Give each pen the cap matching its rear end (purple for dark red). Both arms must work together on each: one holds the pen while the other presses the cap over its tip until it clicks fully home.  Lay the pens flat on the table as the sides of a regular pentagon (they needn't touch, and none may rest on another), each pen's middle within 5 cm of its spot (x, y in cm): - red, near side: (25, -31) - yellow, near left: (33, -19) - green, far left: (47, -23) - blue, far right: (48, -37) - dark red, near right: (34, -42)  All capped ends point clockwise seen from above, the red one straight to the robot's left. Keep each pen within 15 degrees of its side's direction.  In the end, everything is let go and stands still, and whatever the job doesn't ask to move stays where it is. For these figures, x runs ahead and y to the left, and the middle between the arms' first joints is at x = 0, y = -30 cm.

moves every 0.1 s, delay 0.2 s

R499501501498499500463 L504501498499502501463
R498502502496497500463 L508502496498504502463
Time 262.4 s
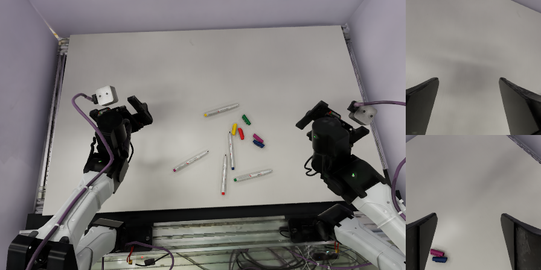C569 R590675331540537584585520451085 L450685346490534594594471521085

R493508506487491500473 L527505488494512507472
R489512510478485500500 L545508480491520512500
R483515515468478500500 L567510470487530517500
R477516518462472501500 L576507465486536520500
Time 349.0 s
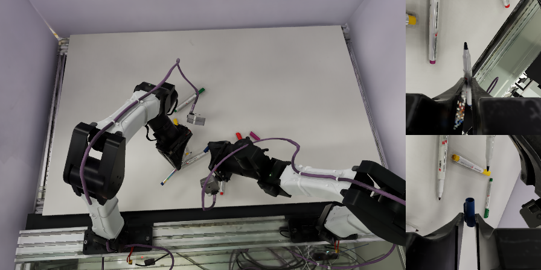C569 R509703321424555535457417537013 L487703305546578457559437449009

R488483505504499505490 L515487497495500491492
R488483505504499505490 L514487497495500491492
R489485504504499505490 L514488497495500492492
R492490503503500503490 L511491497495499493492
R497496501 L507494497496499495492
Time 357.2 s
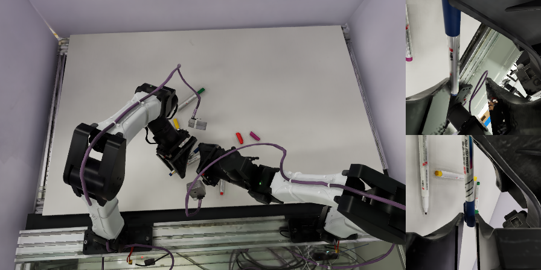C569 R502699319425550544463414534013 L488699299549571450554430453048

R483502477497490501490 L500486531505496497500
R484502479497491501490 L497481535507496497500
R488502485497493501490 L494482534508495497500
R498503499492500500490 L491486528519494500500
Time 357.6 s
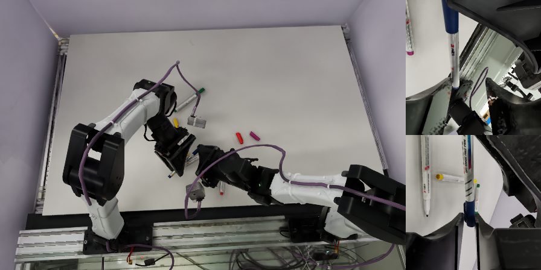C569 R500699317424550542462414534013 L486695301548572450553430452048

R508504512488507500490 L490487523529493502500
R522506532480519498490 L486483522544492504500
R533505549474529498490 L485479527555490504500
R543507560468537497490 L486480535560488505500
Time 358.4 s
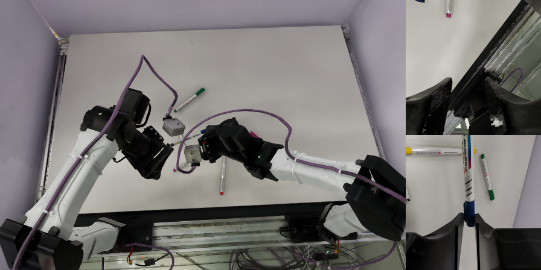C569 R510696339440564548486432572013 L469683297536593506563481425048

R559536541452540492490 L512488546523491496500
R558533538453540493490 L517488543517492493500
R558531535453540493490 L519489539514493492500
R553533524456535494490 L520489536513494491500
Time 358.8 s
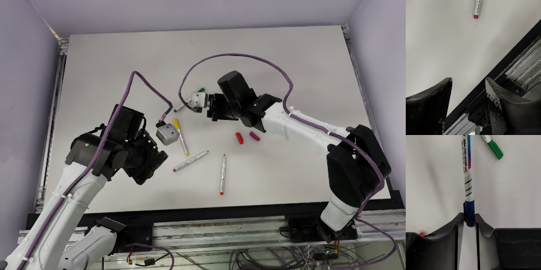C569 R523701362461583541517463591013 L466683300530593524566498424048

R547534514459530494490 L520489535512495491500
R536537493467520495490 L520489533511496491500
R524537482475512496490 L518489530510497492500
R515535475482506496490 L516489527510498493500
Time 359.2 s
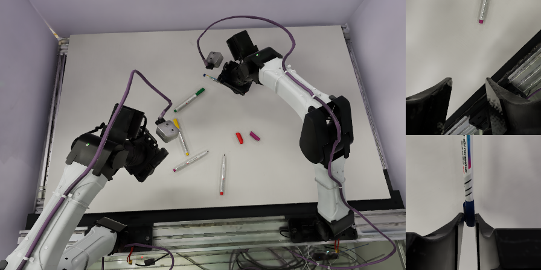C569 R534707377474593527544487589013 L466683302530592527568499426048

R507531480488502498490 L513487523510499494500
R506529485490501498490 L511488519509500494500
R506530486491500498490 L507491514507501496500
R505525489493500498490 L505496508504501497500
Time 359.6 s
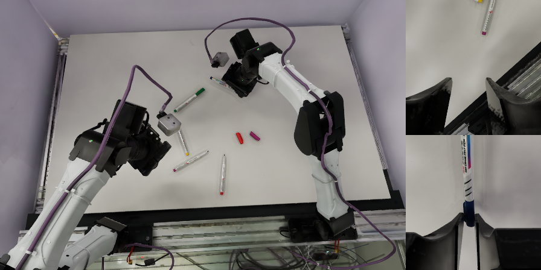C569 R538713375478596517551497586013 L469681307532589532570501429048

R504520490494500499490 L502498503
R504517491494500499514
R504515493495500499514
R504514493495500499513 L498500499
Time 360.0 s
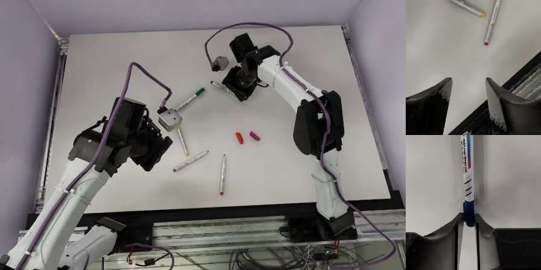C569 R539716374478596516551498586013 L470680309535587536570502428048

R504514493495500499500 L498500499
R504514493495500499500 L499500498
R504513493495500499500 L499501498
R503509494496500499500 L499500498
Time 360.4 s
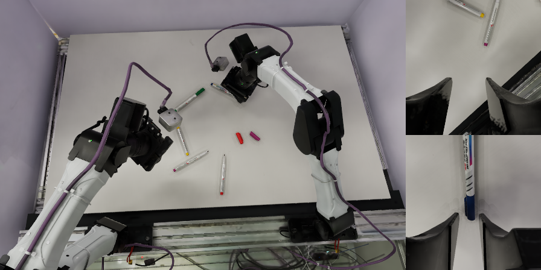C569 R538716374478596515551499586026 L471680309535587536570501428048

R502503496 L498501499
R501499497 L499500499
R501499497 L499501498
R501499497 L499500498
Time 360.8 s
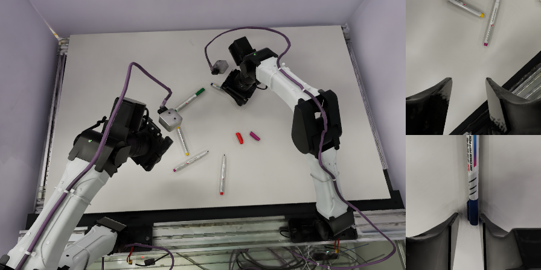C569 R539719373479597512551501586026 L471680309535587536569501428048

R502499497
R502499497 L499501498
R501499497 L499500499
R501499497
R501499498
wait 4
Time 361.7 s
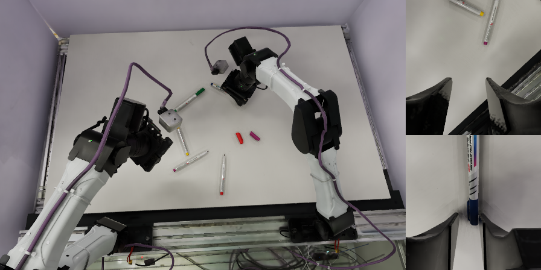C569 R539719372479597512551501586026 L471680309535587535569501428048

R500499502
R500499503
R500499503
R500499503
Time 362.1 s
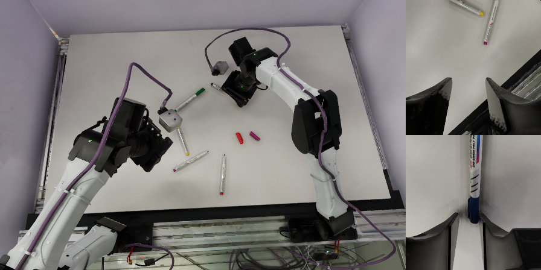C569 R539719371479597510551502586026 L470680309535587535569501428048

R500499503
R500496503 L503503501
R500493503 L506506501500502500500
R500479503 L521520505500505500500
R500467503 L535535508501509500500
R500460499501501499500 L552555512500513501500
R502461493 L559569516499514501500
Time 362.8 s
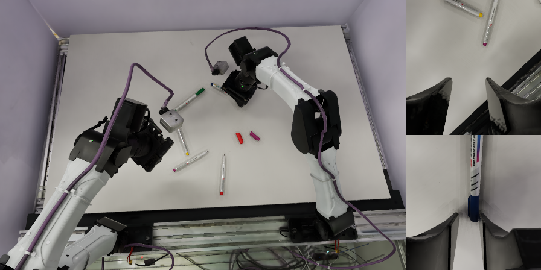C569 R539716372479597510551502586026 L474681309537586534565502424048

R509474468496506494521 L556566519501511500500
R514483448493510491521 L552557521503509498500
R520484428492515487516 L536542518505505497500
R518480419494517486500 L524532514505502497500
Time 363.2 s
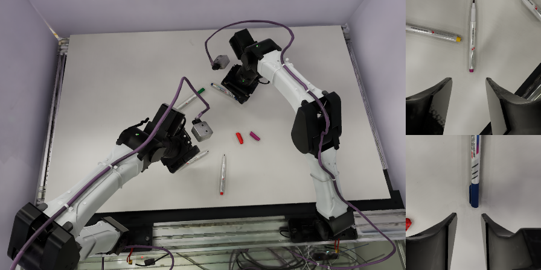C569 R541713367483598505554505584046 L490701312539589523551500414048

R514480430497516487500 L511526508503500498500
R513485443499515489500 L505523504
R509495469502511492500 L503520501
R509504483503508494500 L501518499
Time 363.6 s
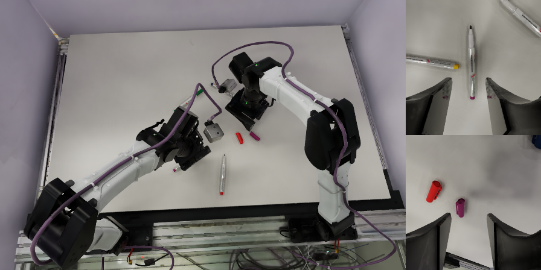C569 R546710343496600495564507576047 L495707316543587526549502413048

R504505496505505496500 L500516498
R501503501506503498500 L499515497
R500499503506501499500 L498515496
R500498502506501499500 L498515495
